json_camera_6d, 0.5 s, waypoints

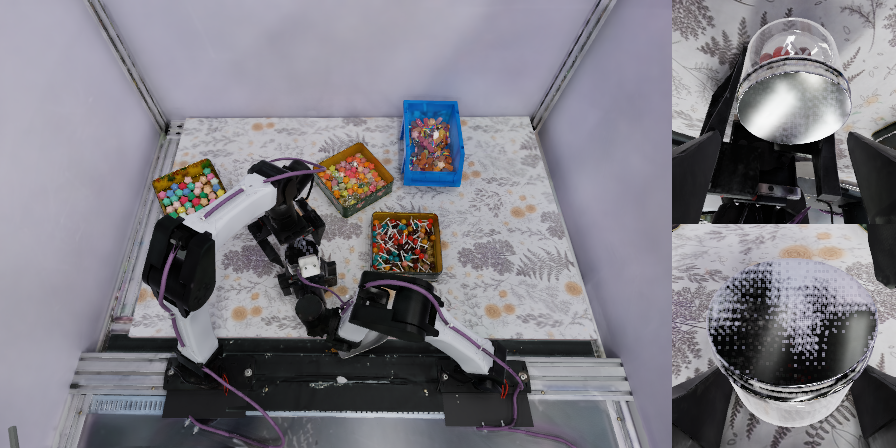R -81 102 1030, -25 -80 55, 97 -23 10, 84. L -91 63 968, 4 50 86, 82 -51 26, 98. Camera 960, -2 -50 -87
{"right": {"position": [-0.081, 0.102, 1.030], "rotation": [-0.043, -0.555, -0.830, 0.968, -0.230, 0.103], "gripper": 0.084}, "left": {"position": [-0.091, 0.063, 0.968], "rotation": [-0.573, -0.697, 0.431, 0.819, -0.510, 0.263], "gripper": 0.098}}

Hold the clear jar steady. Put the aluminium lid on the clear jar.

{"right": {"position": [-0.081, 0.102, 1.030], "rotation": [-0.043, -0.556, -0.830, 0.967, -0.231, 0.104], "gripper": 0.070}, "left": {"position": [-0.091, 0.059, 0.977], "rotation": [-0.738, -0.580, 0.346, 0.675, -0.653, 0.344], "gripper": 0.099}}
